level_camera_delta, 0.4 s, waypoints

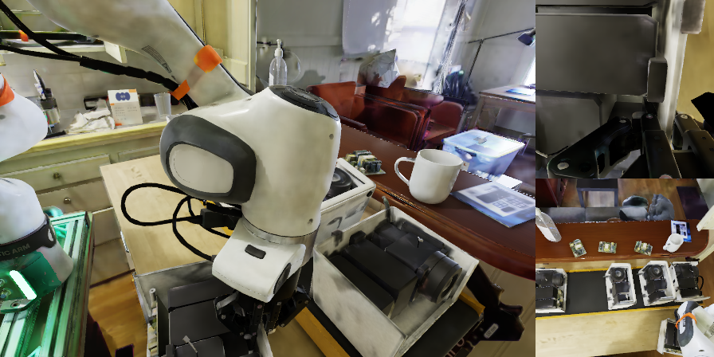R -3 405 253, -12 99 -4, 94 13 31, 13. Camera 496, 2 49 87, 100 -3 0

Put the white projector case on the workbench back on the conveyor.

R502512497500501501499
